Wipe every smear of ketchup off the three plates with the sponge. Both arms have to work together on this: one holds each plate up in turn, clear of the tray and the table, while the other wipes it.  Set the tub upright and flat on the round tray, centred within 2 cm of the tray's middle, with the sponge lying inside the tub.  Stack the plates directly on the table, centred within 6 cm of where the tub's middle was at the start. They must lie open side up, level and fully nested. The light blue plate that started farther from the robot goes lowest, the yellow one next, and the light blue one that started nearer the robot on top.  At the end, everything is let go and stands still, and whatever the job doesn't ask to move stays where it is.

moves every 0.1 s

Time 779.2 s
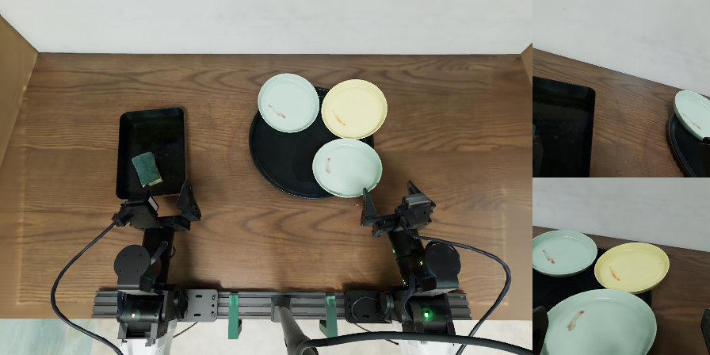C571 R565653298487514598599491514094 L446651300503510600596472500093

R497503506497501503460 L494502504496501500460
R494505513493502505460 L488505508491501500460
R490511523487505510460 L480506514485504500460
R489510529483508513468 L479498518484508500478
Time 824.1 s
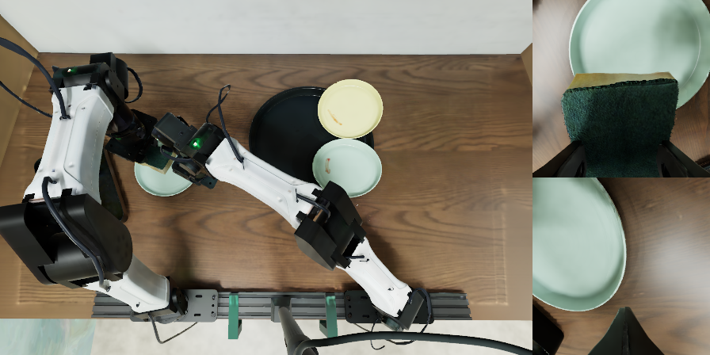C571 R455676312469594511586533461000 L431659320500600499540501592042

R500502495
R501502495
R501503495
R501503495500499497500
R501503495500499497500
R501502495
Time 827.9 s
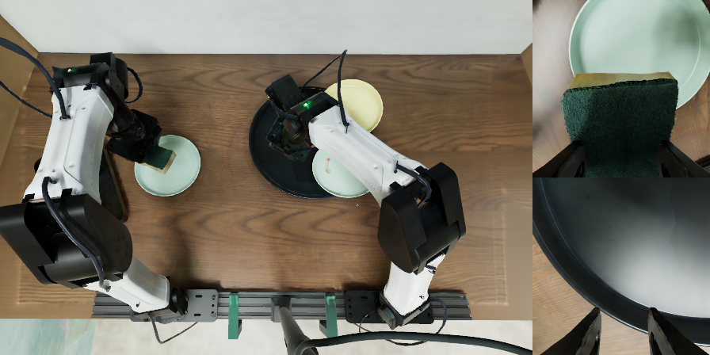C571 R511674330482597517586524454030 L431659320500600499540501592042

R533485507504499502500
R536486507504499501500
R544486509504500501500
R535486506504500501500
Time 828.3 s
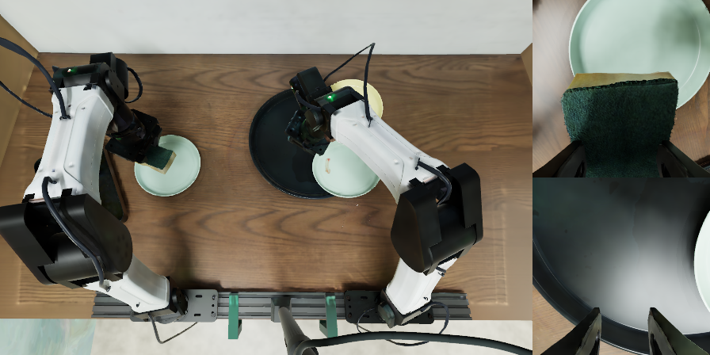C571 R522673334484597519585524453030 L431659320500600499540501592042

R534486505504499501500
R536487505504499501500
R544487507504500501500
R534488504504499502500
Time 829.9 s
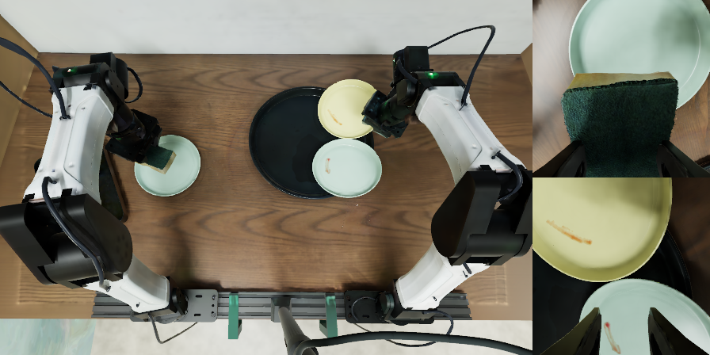C571 R568669345489596526583523450030 L431659320500600499540501592042

R527495510503499501500
R524504509502498501500
R526507510502499501500
R525506509502500500500
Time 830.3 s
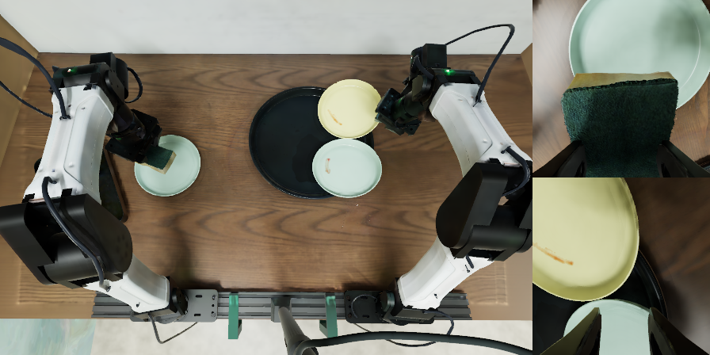C571 R576671347490596526583522449030 L431659320500600499540501592042

R519501510504500500500
R511502510504499501500
R508504509504500501500
R506506507
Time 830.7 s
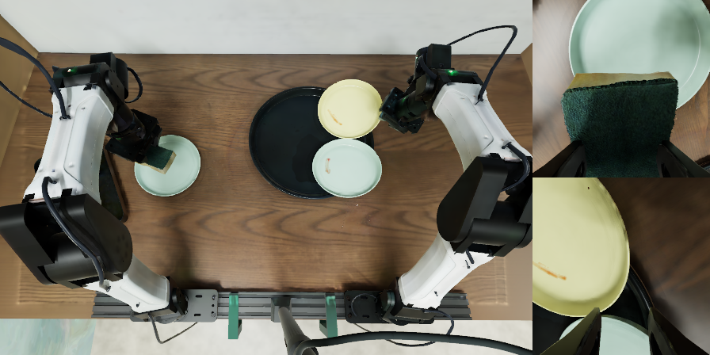C571 R578672349491595529583523450030 L431659320500600499540501592042

R505507505
R505508503
R505510502
R505511501
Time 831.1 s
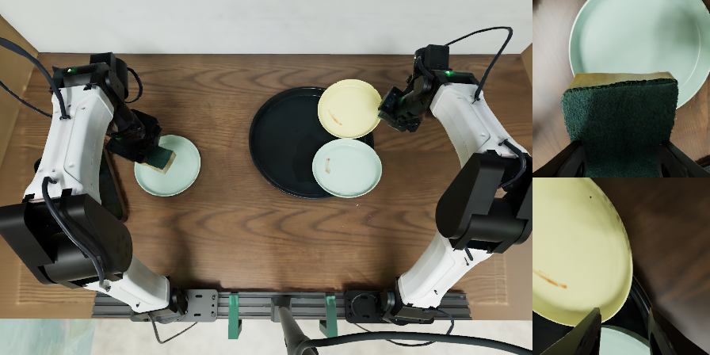C571 R579674351491595530583523450030 L431659320500600499540501592042

R505508500
R505506498
R504504497
R504504497
R505504498
R504504497
R504504497
R505504497
R504504497
R504504497
R504504497
R504504497
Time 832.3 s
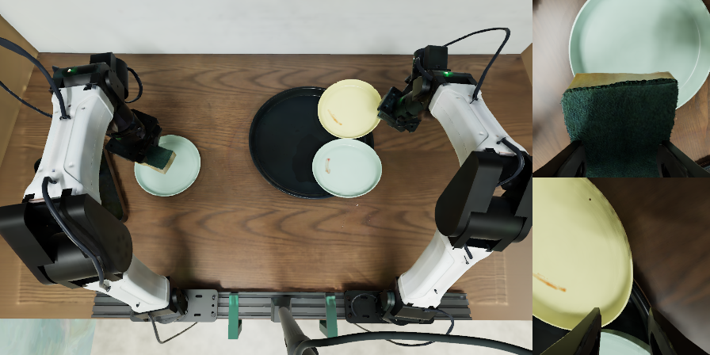C571 R579675352491595530583523450030 L431659320500600499540501592042

R505504497
R503505496
R501503496
R500502497
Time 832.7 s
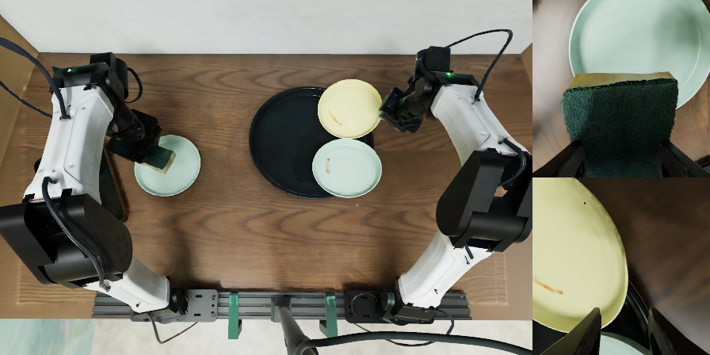C571 R580675352491595530583524450030 L431659320500600499540501592042

R500502497
R500502497
R500502497
R500503497
R500502498
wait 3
R500507502
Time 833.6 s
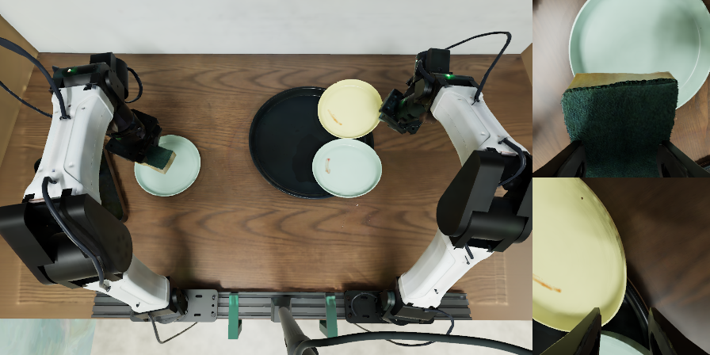C571 R580676351490595530583525450030 L431659320500600499540501592042

R499515505
R498521506499500502500
R498525503498500502500
R497523502498500502500
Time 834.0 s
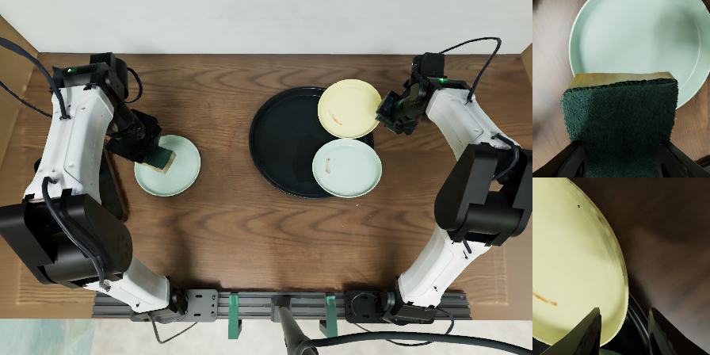C571 R579682353489594531583526450030 L431659320500600499540501592042

R498515501
R498511502
R498511502
R498511502
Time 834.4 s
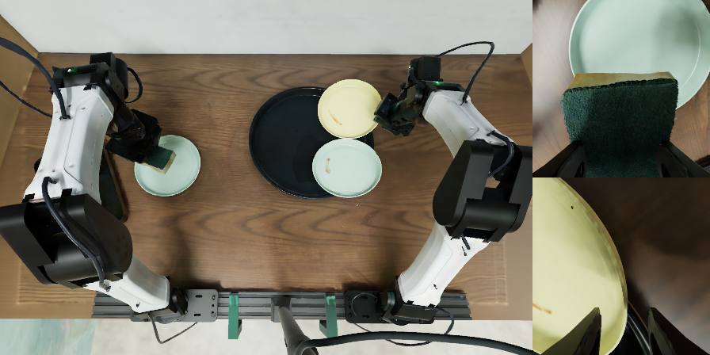C571 R579684354489594531583526451030 L431659320500600499540501592042

R498512501
R497512501
R497512501
R497510500
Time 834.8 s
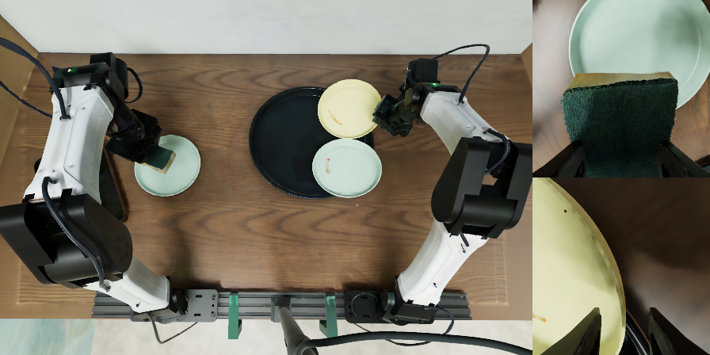C571 R579687355489594531583526451030 L431659320500600499540501592042

R497507499
R497505499
R497504500
R497505500
R497504500
R497504500
R497504500
R497504500
R497504500
R497504500
R497504500
R497503500
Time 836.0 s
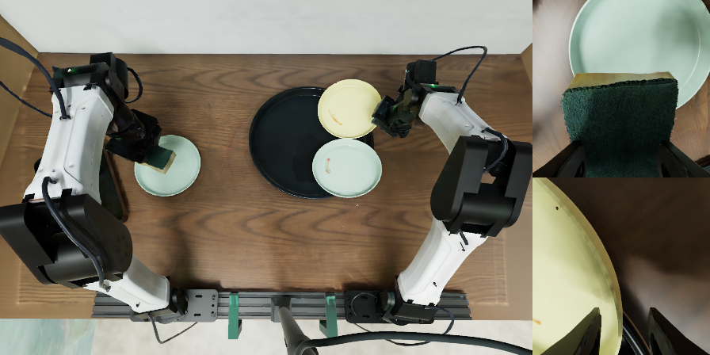C571 R579688355489595531583526450030 L431659320500600499540501592042

R497501500
R498500501
hold
R499500501500501501470
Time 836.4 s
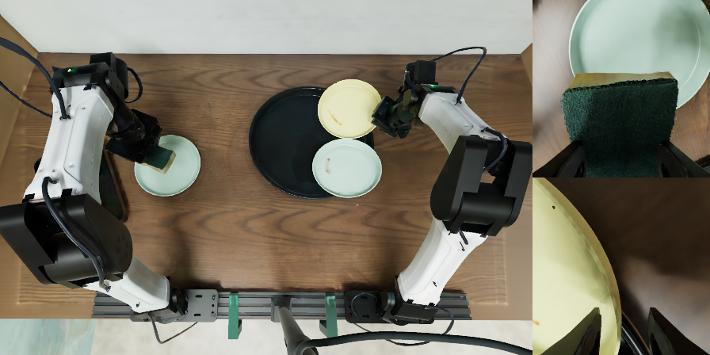C571 R579689355489595530582526450020 L431659320500600499540501592042

R499499501500501501470
R498499501500500500490
hold
hold
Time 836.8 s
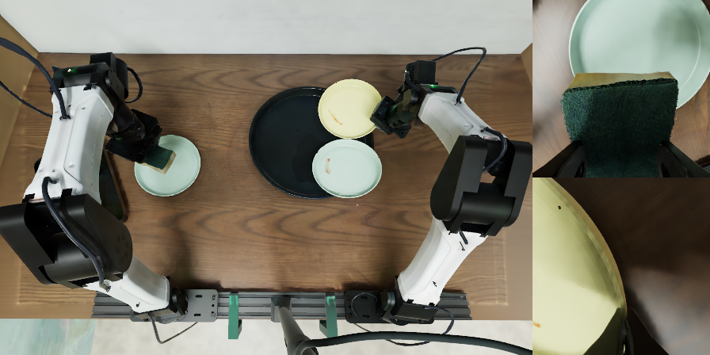C571 R579689355488594530582527450003 L431659320500600499540501592042

hold
R502492505
R503485510
R503469512
R502453512503500499497
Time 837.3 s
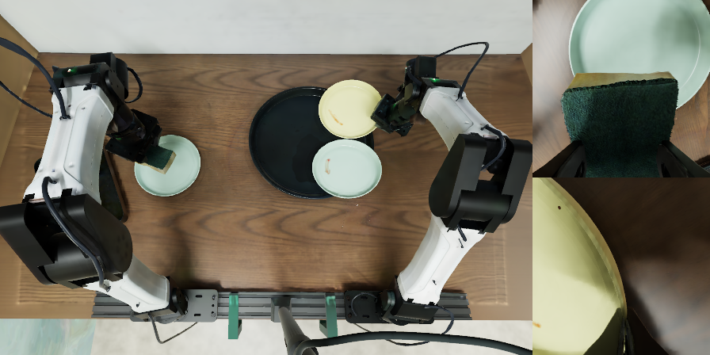C571 R579686354487596525582524448003 L431659320500600499540501592042

R501435512504499500497
R501422512505498500497
R487432508507498501497
R473450502508497501497
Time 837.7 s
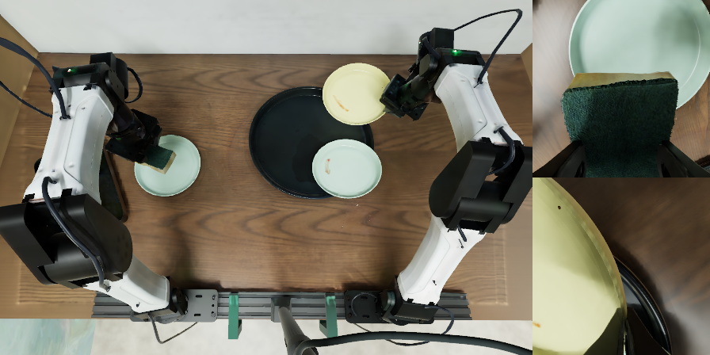C571 R579671356487596524582524448003 L431659320500600499540501592042

R465465491504497502497
R457468485503497502497
R456471481504498502497
R457475479504499502497
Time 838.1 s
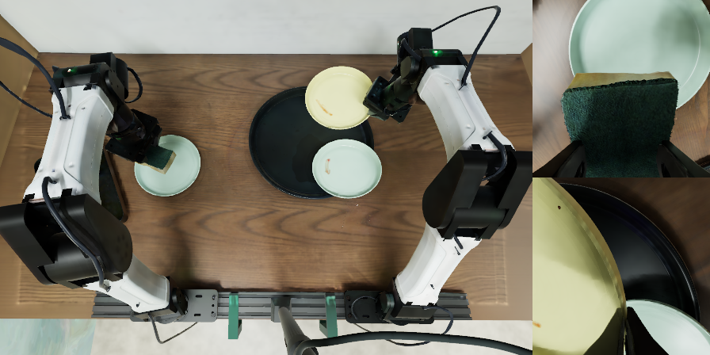C571 R567668352485596522584524451003 L431659320500600499540501592042

R470477486504500502497
R470478488504500502497
R468479486504501502497
R461479483504500502497
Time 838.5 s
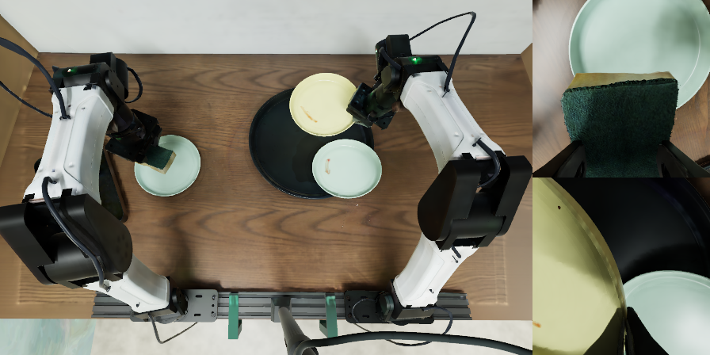C571 R555668346483597519584524452003 L431659320500600499540501592042

R468477487505500501497
R470478488505500501497
R469480487505501502497
R463482484504501502497
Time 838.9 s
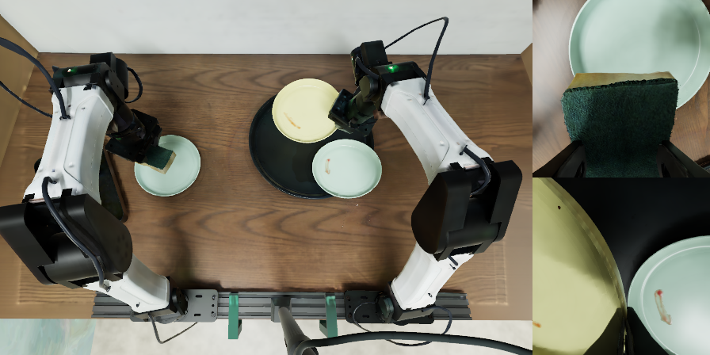C571 R544668342482597518585525454003 L431659320500600499540501592042

R470481488504500502497
R470482489505500502497
R468483488505501502497
R463485485504501502497
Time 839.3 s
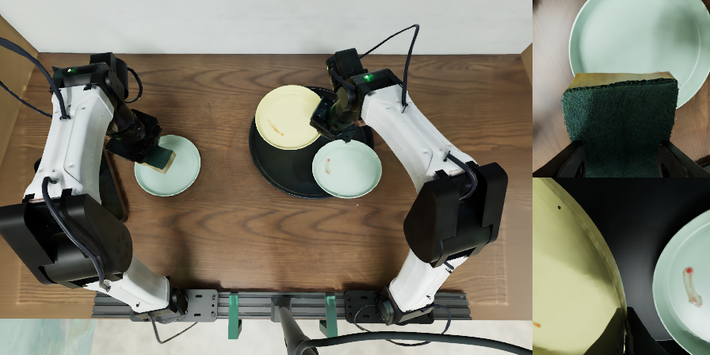C571 R534669338481597517585525454003 L431659320500600499540501592042

R469483488504500502497
R471484489504501502497
R469486489504501502497
R463488488504501502497
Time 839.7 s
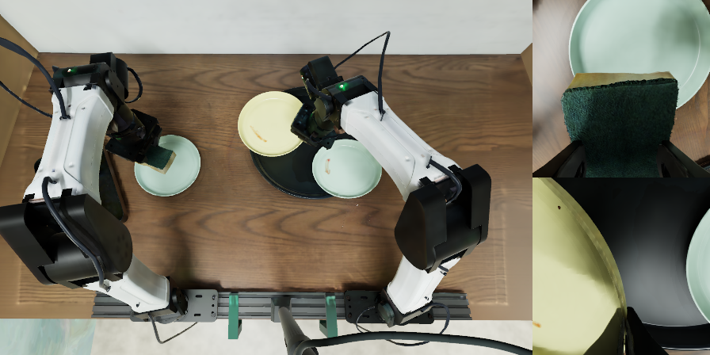C571 R521669334479596517586526456003 L431659320500600499540501592042

R470488489503500502497
R471490490503501502497
R469493490503501502497
R462495489502501502497
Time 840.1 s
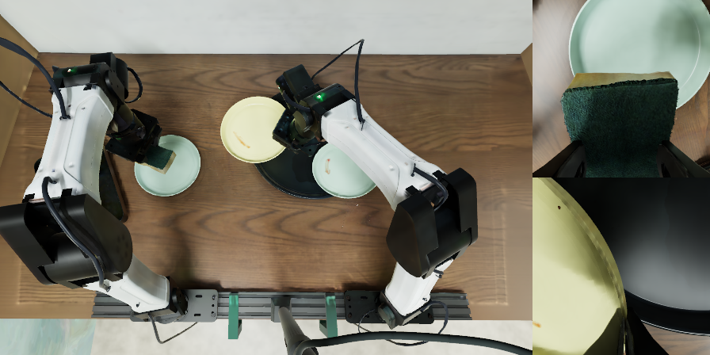C571 R511669329478596517586527458003 L431659320500600499540501592042

R469496491
R469497493501501502497
R465495496503501503497
R458493495503500503497
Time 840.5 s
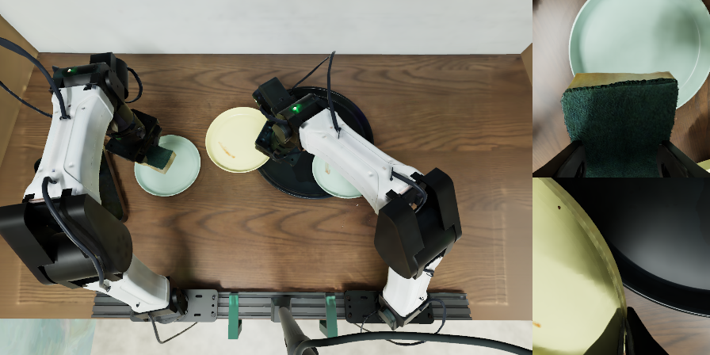C571 R501672324477596514587526458003 L431659320500600499540501592042

R464491496503500503497
R465492496503501503497
R464493495503501503497
R458494493503500503497
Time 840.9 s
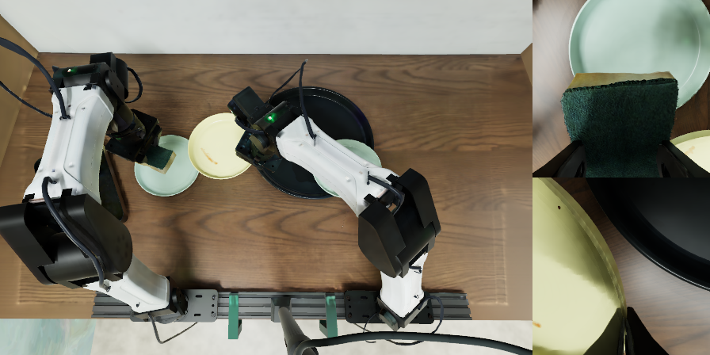C571 R490673321476596513587527459003 L431659320500600499540501592042

R465493495502500503497
R465493495502501503497
R463493495502501503497
R458494492502500503497
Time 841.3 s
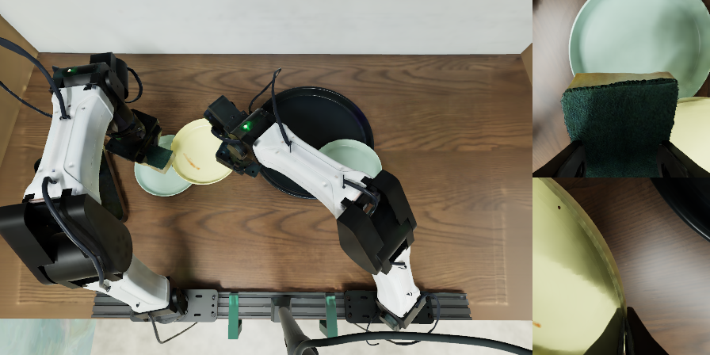C571 R478675318474596512587529460003 L431659320500600499540501592042

R467494492
R468494492
R469493494501501502497
R468493494502501502497
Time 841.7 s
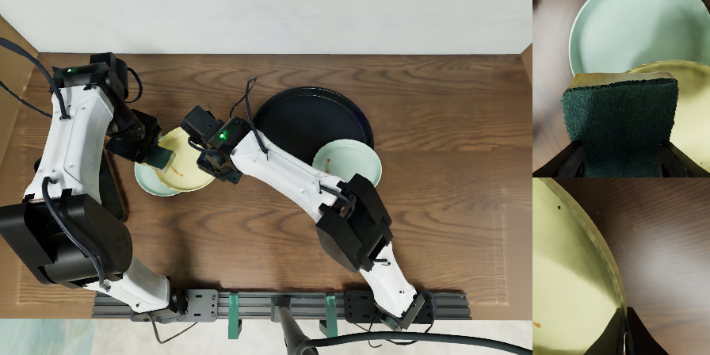C571 R468677315473596511587529461003 L431659320500600499540501592042

R471494493
R477493495502500502497
R481491498502500502497
R484491499
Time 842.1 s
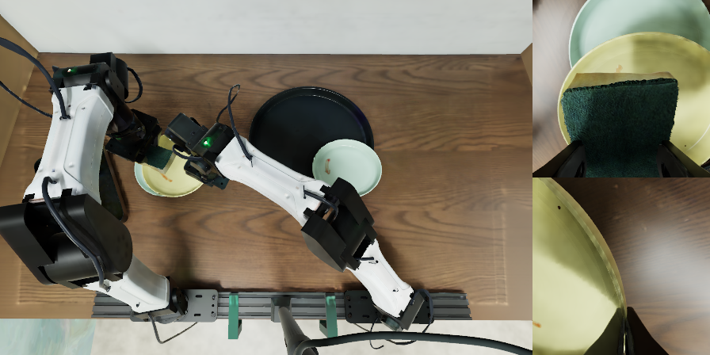C571 R461678312473596510588529461003 L431659320500600499540501592042

R485491499502501502497
R486491498502500502497
R487491498
R487491499
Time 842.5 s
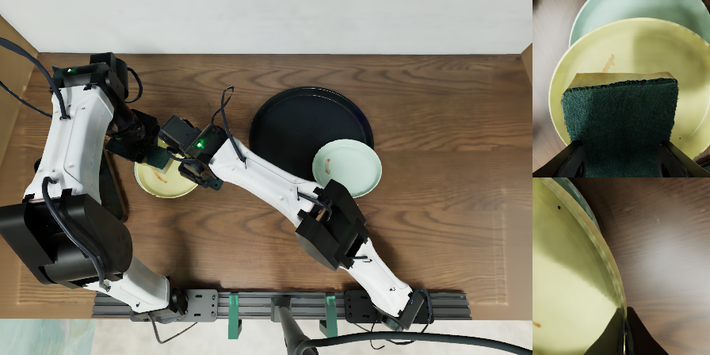C571 R458678311472596509587529461003 L431659320500600499540501592042

R487491498
R489491499
R492491500
R494490501503500502497
